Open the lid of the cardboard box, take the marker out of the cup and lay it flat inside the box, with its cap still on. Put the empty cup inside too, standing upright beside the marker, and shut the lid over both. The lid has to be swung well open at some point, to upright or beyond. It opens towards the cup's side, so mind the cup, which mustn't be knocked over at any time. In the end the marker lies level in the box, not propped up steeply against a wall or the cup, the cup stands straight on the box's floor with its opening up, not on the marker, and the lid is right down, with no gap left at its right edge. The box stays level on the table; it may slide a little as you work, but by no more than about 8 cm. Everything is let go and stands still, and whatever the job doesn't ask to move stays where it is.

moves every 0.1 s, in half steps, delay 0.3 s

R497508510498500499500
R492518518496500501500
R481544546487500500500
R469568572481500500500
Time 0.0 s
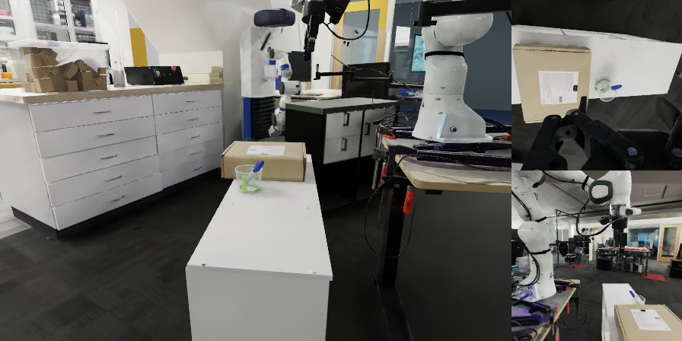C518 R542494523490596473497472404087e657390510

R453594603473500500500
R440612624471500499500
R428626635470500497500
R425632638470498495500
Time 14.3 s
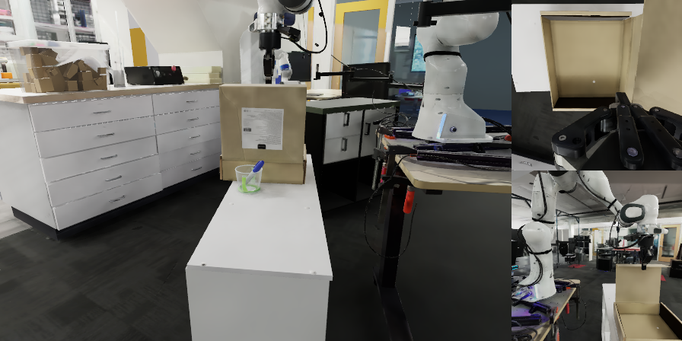C518 R510514531499600496486496401000e615395508

R470458356501508484532
R461474332504510482524
R453488324505510478515
R448498326505512478506
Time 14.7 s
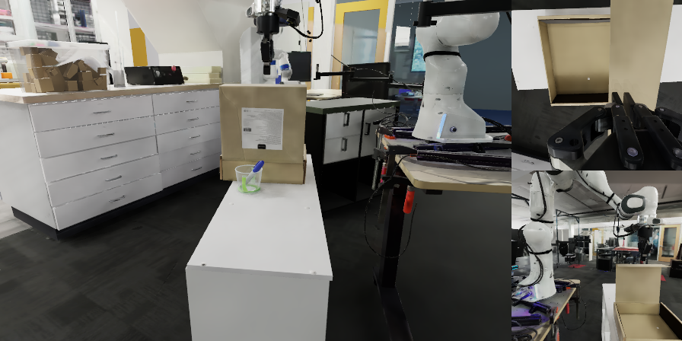C518 R507503516502600495482496402023e617395506

R447524355506514475500
R448546381507516473500
R454590427506518468500
R458624461505522466500
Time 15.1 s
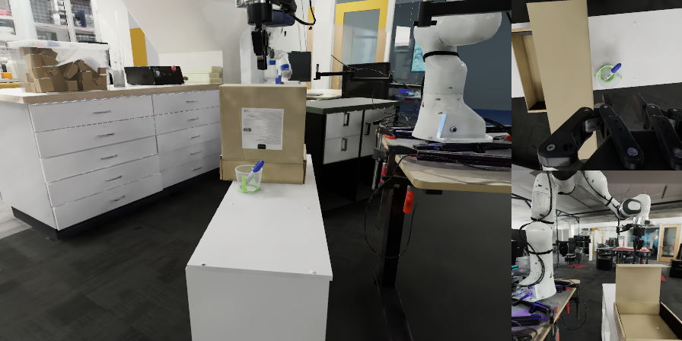C518 R502503490510599498476500403034e609399500

R462656486503524463500
R465672497502526461500
R467678504502526461500
R467678504500528460500
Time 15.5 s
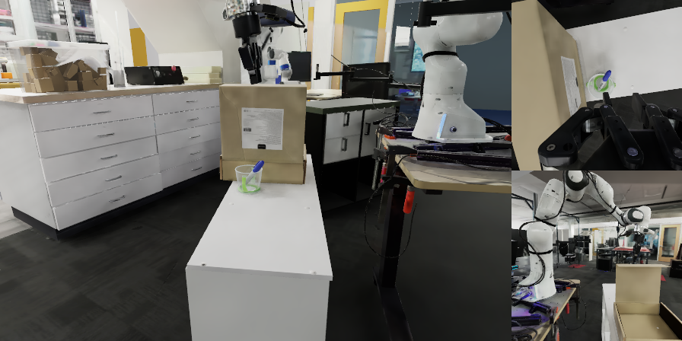C518 R499517484522598502469509405034e596408494

R468664502499526464500
R467650498498524468500
R469612492495520475500
R473580485493516481500
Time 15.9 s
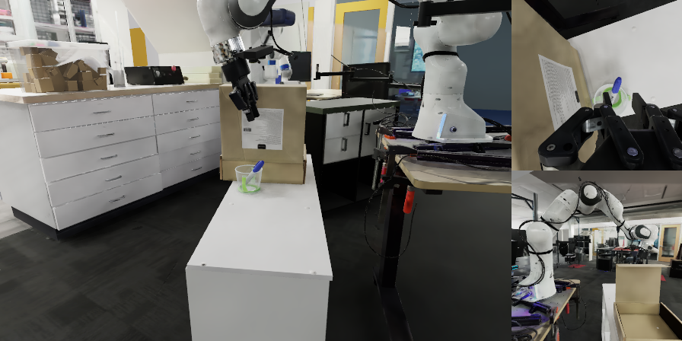C518 R497546488541591503459521411034e578429491

R479542481492512487500
R482514478490508491500
R486498477487508494500
R492494479487506494500
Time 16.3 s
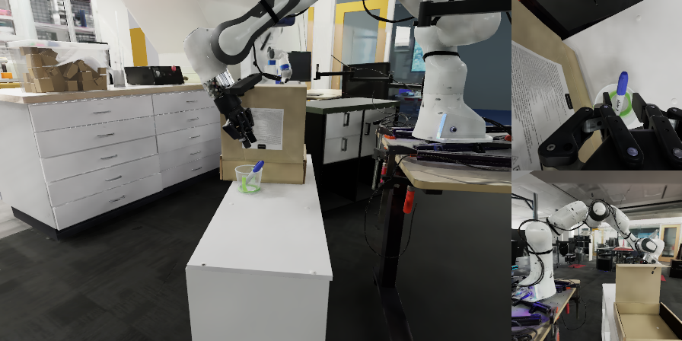C518 R495559490548588503456527414034e571443491

R496494480487506494500
R500498481487506494500
R496502486490506497500
R496502492494504498500
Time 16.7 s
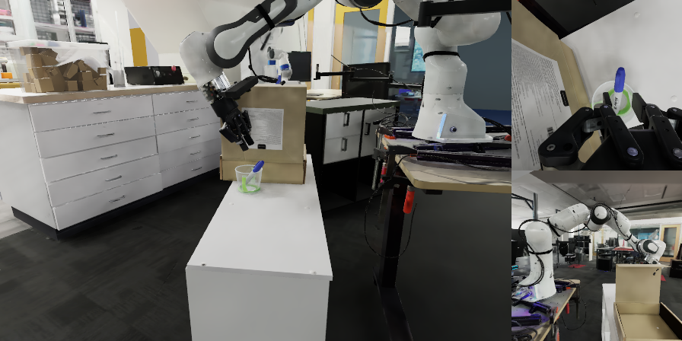C518 R494559489549587502456527414034e569447492

R497502495
R499500496
R501498496
hold
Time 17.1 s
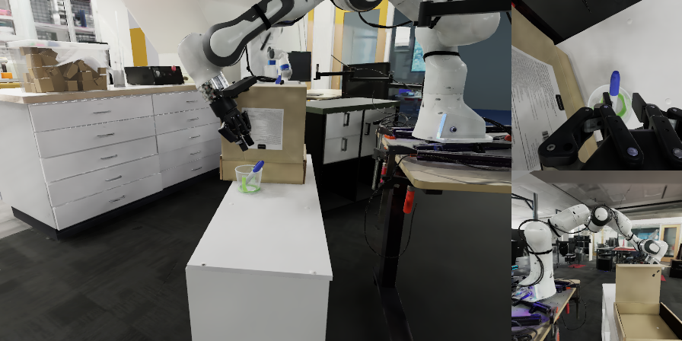C518 R494559487550586497454524415034e568449493

hold
hold
hold
hold
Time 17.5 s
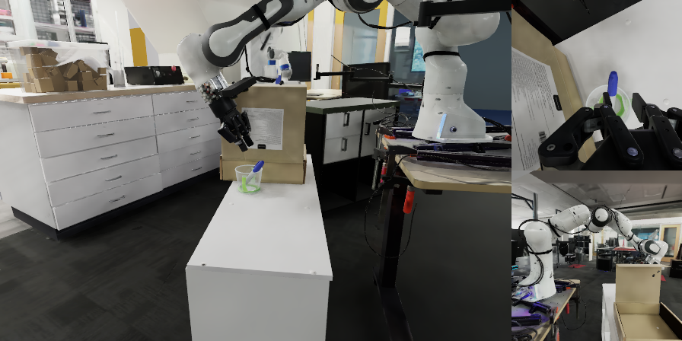C518 R494559486550586497454523414034e568449493

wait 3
R506506500500498500500
R513514500
R525538500498494499500
R536558499496492501500
R542572499495492503500
R544576499495492503500
R539564498495494503500
R530550497495496503500
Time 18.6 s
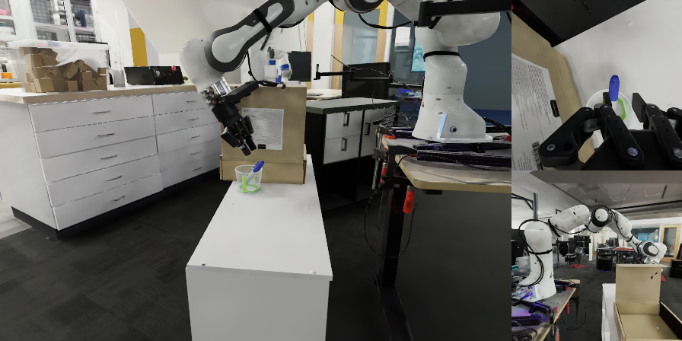C518 R497565486551586497455524414034e568449492

R520534496495496503500
R512524495494496505500
R506514495494496505500
R504510495494496505500
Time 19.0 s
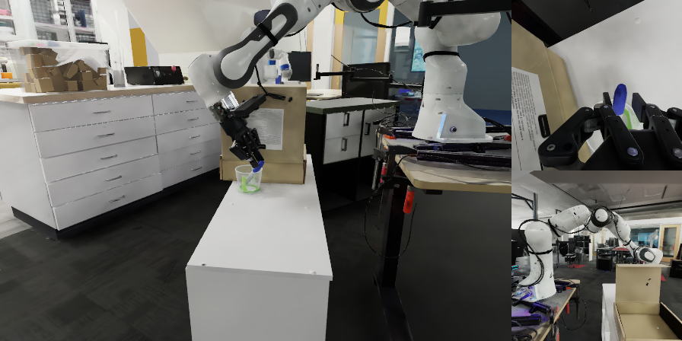C518 R503573486552586498456525413034e568449491

R501506496495498503466
R501504496495498503466
R501504496495498503468
R501504496495498503478
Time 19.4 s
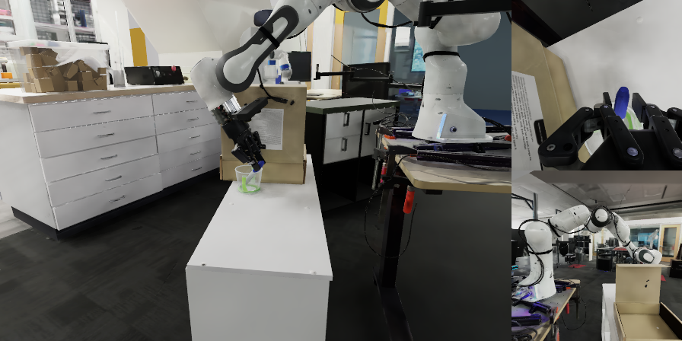C518 R503575486551586498457524413032e568449491

R501504496495498503483
R501504496497498503483
R501504496497498503483
R501504498
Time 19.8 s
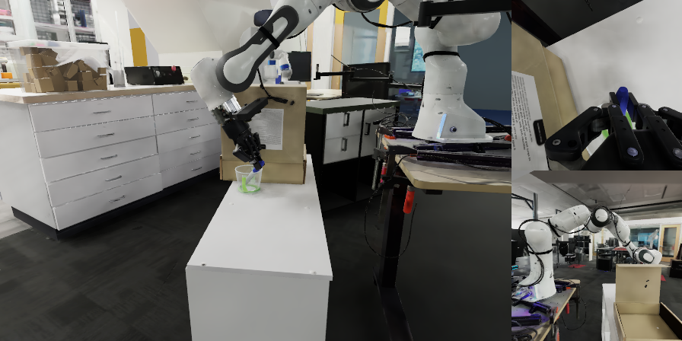C518 R503575486551586498457524413017e569449491

R501502498
hold
hold
R501494496
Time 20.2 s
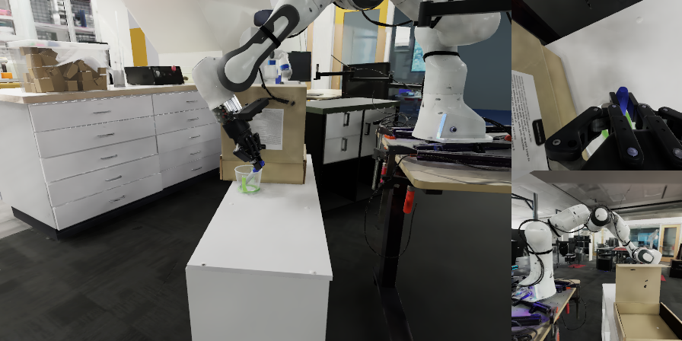C518 R503575486550587497457522412017e569448491

R503488497
R506466494
R511446493
R513418492
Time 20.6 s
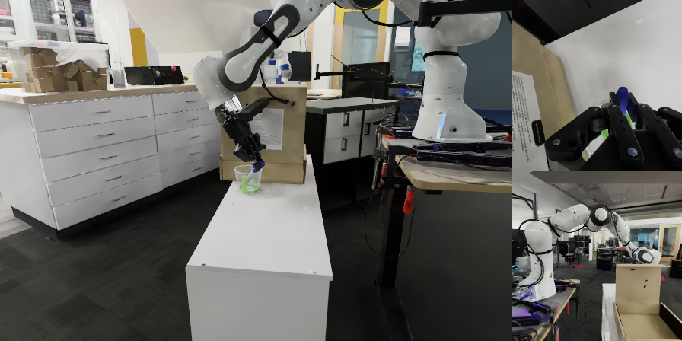C518 R503575486550587497457522412017e569447491

R518398491
R524378491
R530368491
R531384495504502495490
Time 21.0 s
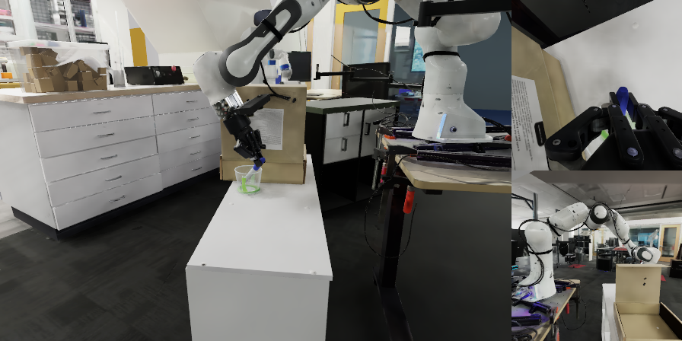C518 R503569484549587496457520412017e571442491

R529404501506502494490
R525438508508502494490
R519464512508504494490
R516478516510504495490
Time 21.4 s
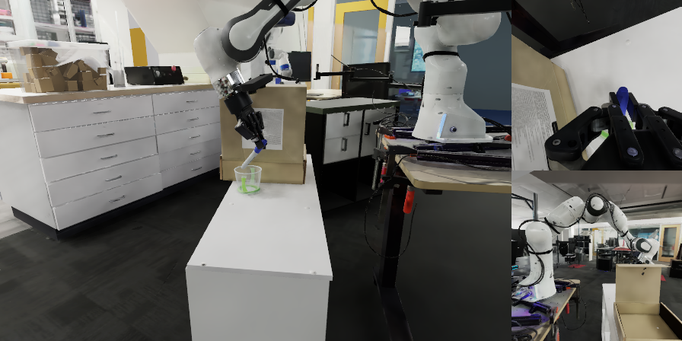C518 R505553480548587494458517411017e575433491

R512484516510504495490
R508484515510504495490
R506482514509502497490
R504482514509502497490
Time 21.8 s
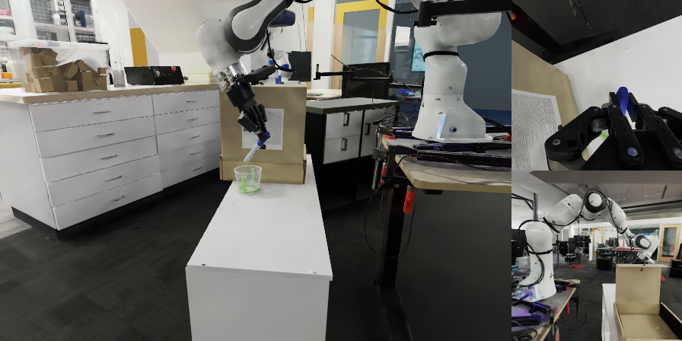C518 R507551480549587494458518411017e577429491

R501484511507500498490
R499490508
R498496506
R497502503
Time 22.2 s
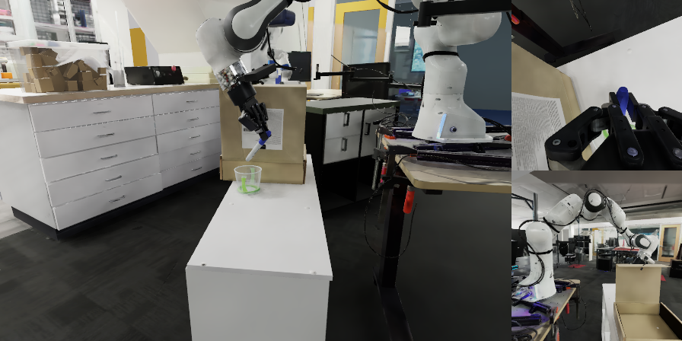C518 R508549481550587496457521412017e577429491

R497504503
R497504501
R496504501
R496504499
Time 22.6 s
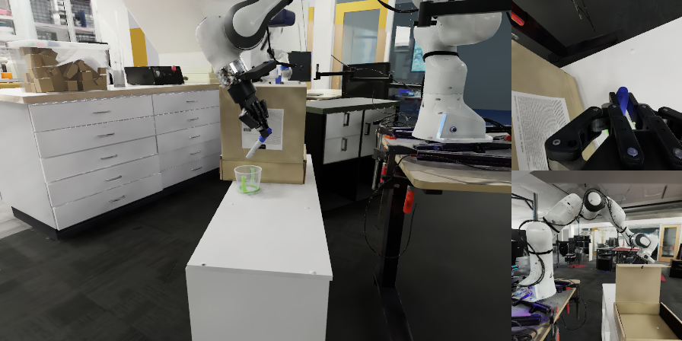C518 R508548482550587497457522412017e578428490

R496504499
R496504499
R496504499
R496504499
R496504499
R496492499499494504490
R495480496496490507490
R492444491491474516490
R490410486485458527490
R490370480480442538490
R498342474475432545490
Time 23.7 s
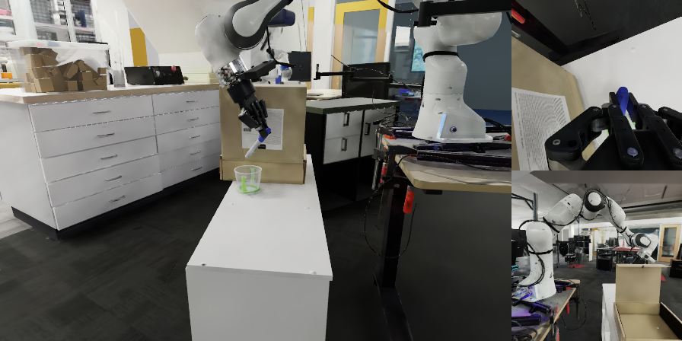C518 R507547482549587499460521411017e579426490

R508326473474426548490
R516324476474424548490
R523342499474424548490
R528362524475426547490
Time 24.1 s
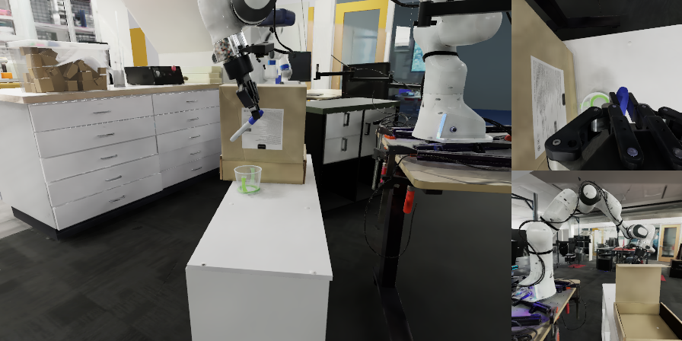C518 R499525478528596502491505401017e591413492

R533400575475430545490
R535428620479434541490
R539454663479438540490
R541470683477440539490
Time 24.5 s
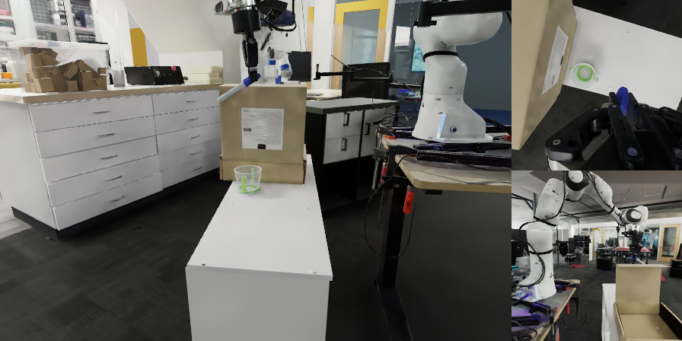C518 R498503482506600497527496404017e606400498

R541478687475442538490
R540482687477446539490
R535492681480452536490
R530502677483456534490
